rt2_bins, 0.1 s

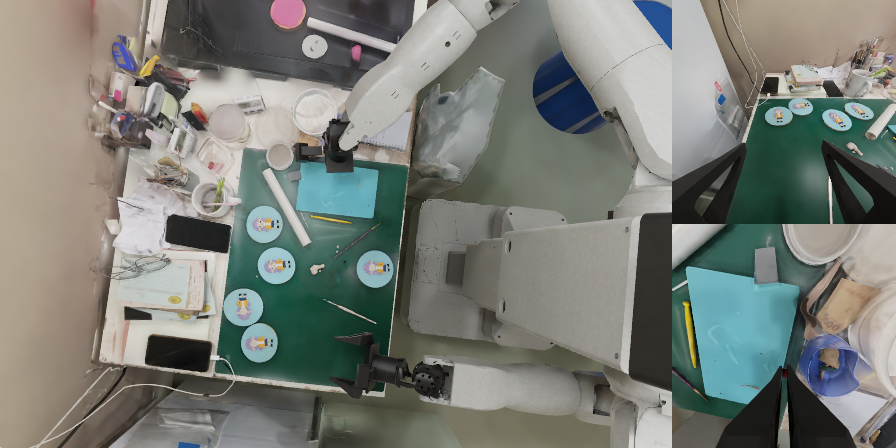R 504 -242 46, 7 9 -99, 16 -98 -7, 6. L 452 232 152, 95 -2 -32, -2 -100 1, 89. Camera 483 -13 1214, 0 -6 -100, -99 -11 0

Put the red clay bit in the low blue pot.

0 129 127 128 128 128 128 248 128 128 128 128 128 128 2
